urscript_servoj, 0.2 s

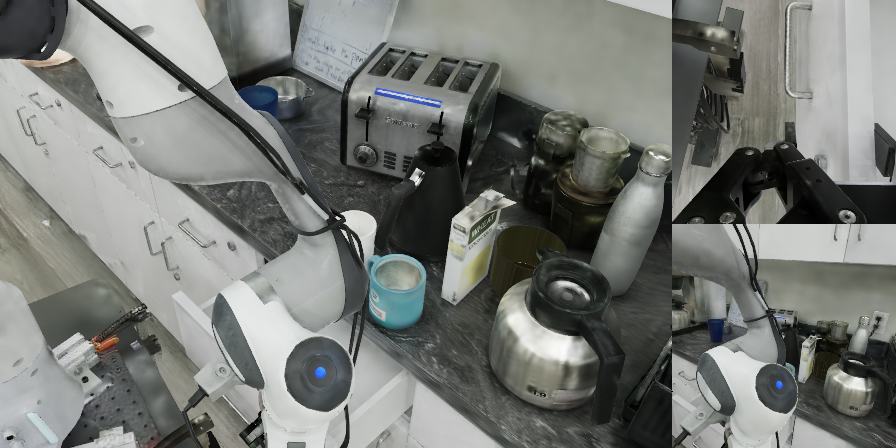R joints -13 20 -29 -146 50 134 -10, 297 -191 143, 7 48 -88, 97 17 17, 55. Camera 88 -651 925, 43 63 -65, 83 -56 0
servoj([-0.2182, 0.3481, -0.5057, -2.5523, 0.8727, 2.3450, -0.1688])
rq_move(95)

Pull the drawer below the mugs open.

servoj([-0.2118, 0.3773, -0.5140, -2.5774, 0.8484, 2.3623, -0.1414])
